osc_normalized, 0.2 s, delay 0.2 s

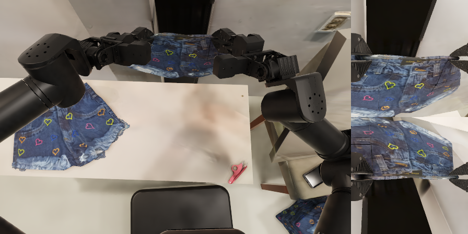R 629 -120 310, 71 36 -60, 65 -2 76, 9. L 642 97 308, 67 -44 -60, -65 4 -76, 9. Camera 215 27 913, 26 -1 -97, -4 -100 0

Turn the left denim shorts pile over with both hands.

[-0.195, 0.011, -0.111, -0.018, -0.066, -0.010, 1.00, -0.202, 0.005, -0.113, -0.005, -0.078, -0.001, 1.00]
